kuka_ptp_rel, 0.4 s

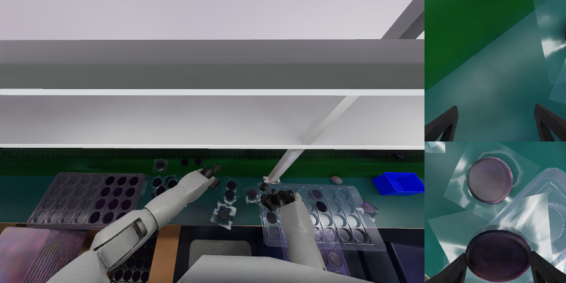R joints 14 -2 -8 86 56 -27 60, 385 -256 74, 20 21 -96, 70 -71 -2, 63. L joints 19 25 -57 -72 41 54 -11, 490 83 76, 19 -8 -98, -57 -82 -5, 76. Torso joints -30. Base. Camera 164 59 1012, 56 2 -83, 2 -100 -1

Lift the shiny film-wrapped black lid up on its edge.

R: PTP_REL {A1 0.16, A2 -2.51, A3 -1.03, A4 -2.68, A5 -2.28, A6 2.75, A7 -1.72}
R: GRIP(49.6)
L: PTP_REL {A1 4.75, A2 2.45, A3 -14.03, A4 -3.56, A5 12.52, A6 -0.10, A7 -6.38}
L: GRIP(80.8)
